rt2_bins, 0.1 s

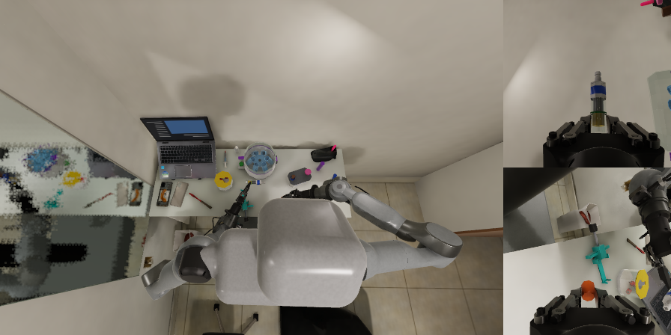R 291 -108 167, 4 70 -72, 19 70 69, 21. L 349 77 231, 83 -48 29, 33 -1 -94, 24. Camera 29 41 1296, 36 2 -93, 2 -100 -2

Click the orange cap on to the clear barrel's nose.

0 130 132 133 136 136 119 255 128 128 128 128 128 128 255
